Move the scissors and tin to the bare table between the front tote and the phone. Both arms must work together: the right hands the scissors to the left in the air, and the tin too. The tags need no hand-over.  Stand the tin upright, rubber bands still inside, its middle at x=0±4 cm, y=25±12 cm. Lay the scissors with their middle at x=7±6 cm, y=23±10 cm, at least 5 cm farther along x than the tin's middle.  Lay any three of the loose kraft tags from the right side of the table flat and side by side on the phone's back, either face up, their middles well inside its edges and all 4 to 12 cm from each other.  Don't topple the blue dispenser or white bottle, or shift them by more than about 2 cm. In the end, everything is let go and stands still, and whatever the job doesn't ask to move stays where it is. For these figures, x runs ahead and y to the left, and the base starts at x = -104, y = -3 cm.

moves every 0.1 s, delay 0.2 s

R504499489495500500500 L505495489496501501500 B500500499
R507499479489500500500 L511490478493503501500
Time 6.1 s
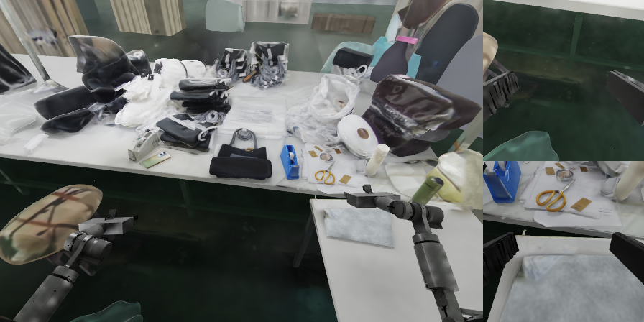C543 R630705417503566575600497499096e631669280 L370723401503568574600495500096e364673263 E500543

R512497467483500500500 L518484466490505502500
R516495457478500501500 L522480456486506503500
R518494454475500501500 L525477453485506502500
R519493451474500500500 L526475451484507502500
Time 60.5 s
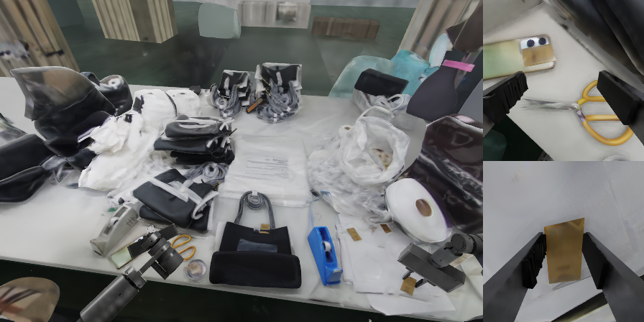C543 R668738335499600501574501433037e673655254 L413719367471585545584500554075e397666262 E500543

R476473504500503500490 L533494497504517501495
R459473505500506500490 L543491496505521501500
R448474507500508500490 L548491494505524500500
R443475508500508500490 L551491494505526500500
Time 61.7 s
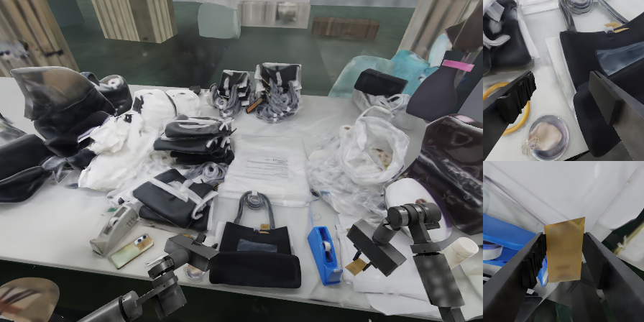C543 R608712341501600500547500412037e633667272 L473710359533571562589499454057e387667260 E500543

R436493507501508500490 L552495490503519497500
R436495507501508501490 L552495489503519497500
R440497506500508501490 L551497488502518497500
R444497506500507500490 L551497488502519497500
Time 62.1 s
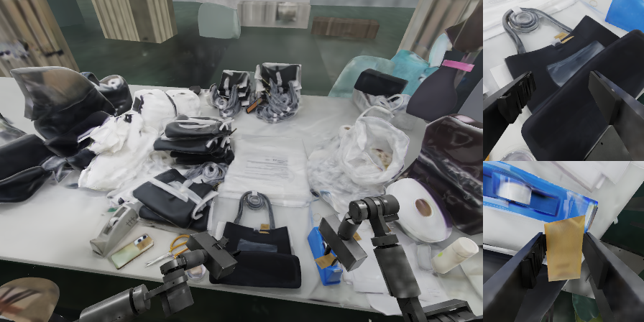C543 R584709344501600500536500407037e613666277 L494708355552567553572499431057e388666269 E500543

R456498504500505500490 L551497487503519497500
R466499503500504501470e470490502 L551498487503518497500e521488527
R478499502500503500472e479493500 L548499488502517497500e523486528
R487499500 L545498489502516497500
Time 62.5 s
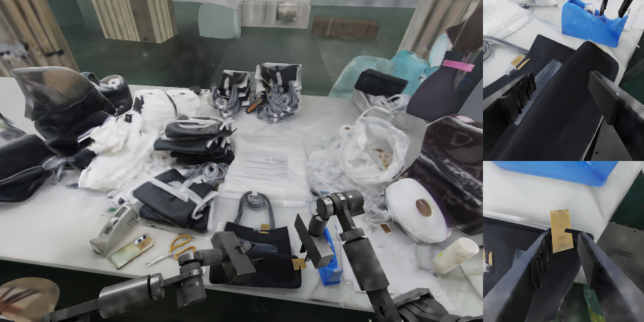C542 R559709346501600501525500403015e595662280 L520707347570562534545499411057e394662283 E500543

R500500500 L500500500500500500500
R500500500 L500500500500500500500
R497500500 L514502493500506499500
L504498501
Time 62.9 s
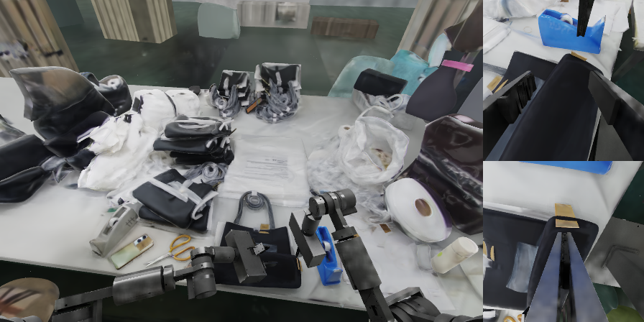C542 R555708346501600500523500403000e590660280 L530706345575560527534500406057e399659289 E500543

hold
hold
R503505499503503503540
R506509497505506506540
R508511495505506507529
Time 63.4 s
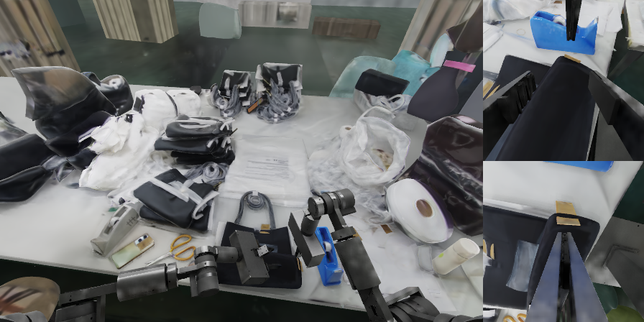C542 R555709346499600502522502403011e590660279 L533707343577560523529499404057e401657292 E500543

R508512495506507507512
R508513495506507507500
R507512495506507507500
R505512496504506506500
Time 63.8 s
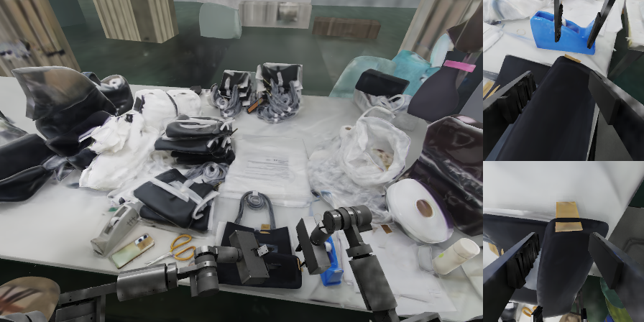C542 R557713345489599512511513402051e596664267 L533707343577560523529499404057e401657292 E500543

R504513497503505505500
R503513499502503503500
R501515499
R499513501
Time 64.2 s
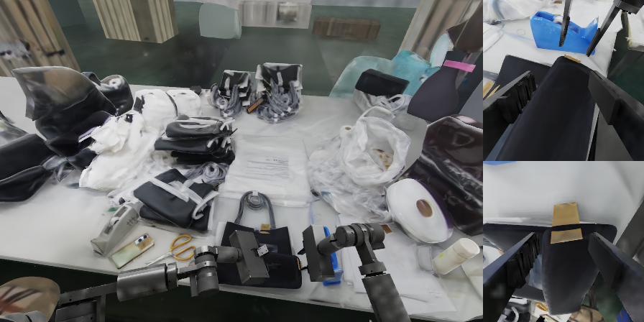C542 R559718345482596520502520402051e600666258 L533707343577560523529499404057e401657292 E500543

R498511501
R499506501
hold
hold
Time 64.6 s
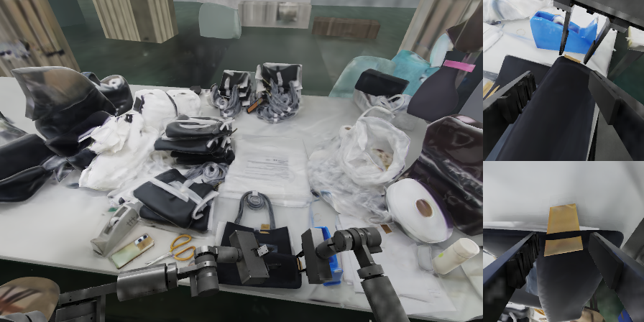C542 R559724345481596520501520402051e601666256 L533707343577560523529499404057e401657292 E500543

hold
R500501500
R500502500
R500502500
R500502500500499499500
R499502500
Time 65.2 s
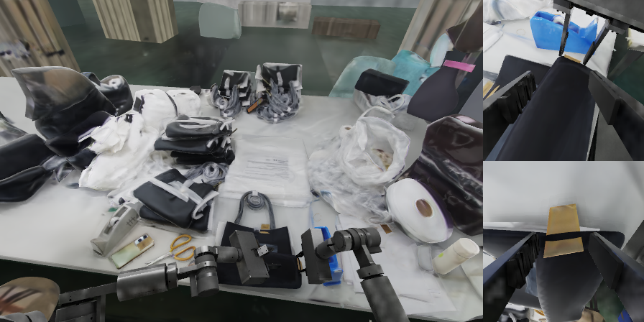C542 R559724345481596520501520402051e601666256 L533707343577560523529499404057e401657292 E500543

hold
hold
hold
hold
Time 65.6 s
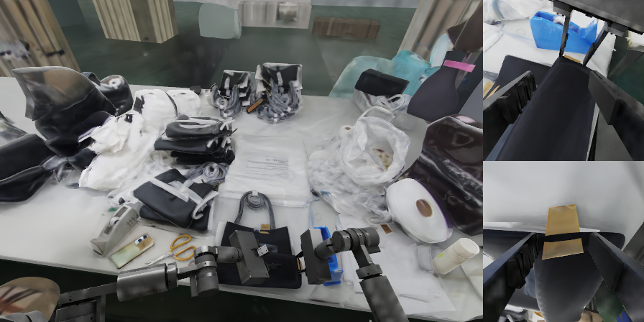C542 R559725345482596520502520402051e601666257 L533707343577560523529499404057e401657292 E500543

R500501500500500500477
R500501500500500500477
R500500500500500500491
R500500500500500500491
R500500500500500500491
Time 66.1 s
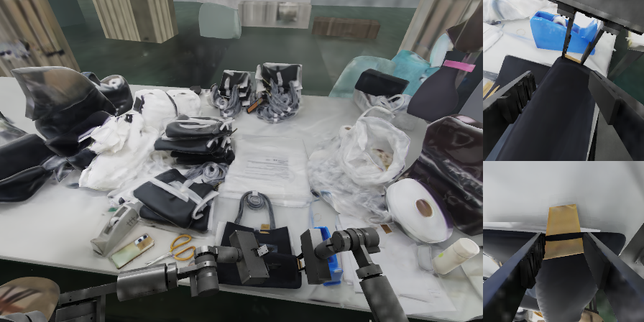C542 R559725345482596520502520402038e601666257 L533707343577560523529499404057e401657292 E500543

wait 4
R502488498
R504476496
R505471498495493497490
R505469500489486494490
R502471505491479492490
